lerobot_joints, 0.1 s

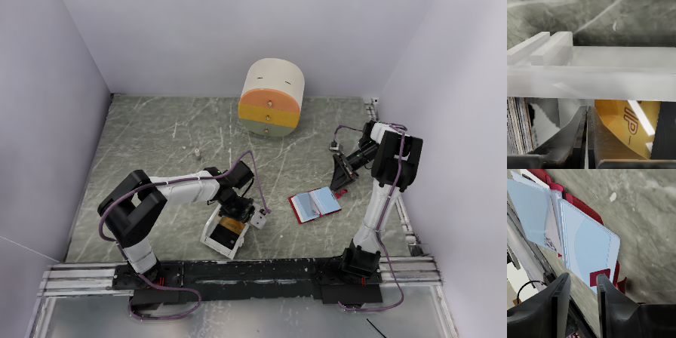R joints -17 134 94 -88 -39 -50, 289 -303 37, -27 74 -61, 21 -58 -79, 23. L joints -49 99 57 -36 23 69, 183 36 23, -16 -41 -90, -86 50 -7, 0. Camera -175 35 938, 51 -5 -86, -3 -100 4
{"right_j1.pos": -16.6, "right_j2.pos": 134.3, "right_j3.pos": 94.1, "right_j4.pos": -87.6, "right_j5.pos": -39.2, "right_j6.pos": -50.1, "right_grip.pos": 25, "left_j1.pos": -49.4, "left_j2.pos": 98.7, "left_j3.pos": 56.8, "left_j4.pos": -35.6, "left_j5.pos": 22.6, "left_j6.pos": 69.3, "left_grip.pos": 0}

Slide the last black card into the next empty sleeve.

{"right_j1.pos": -16.6, "right_j2.pos": 134.3, "right_j3.pos": 94.1, "right_j4.pos": -87.6, "right_j5.pos": -39.2, "right_j6.pos": -50.1, "right_grip.pos": 26, "left_j1.pos": -49.8, "left_j2.pos": 98.3, "left_j3.pos": 56.8, "left_j4.pos": -36.4, "left_j5.pos": 22.8, "left_j6.pos": 68.8, "left_grip.pos": 0}
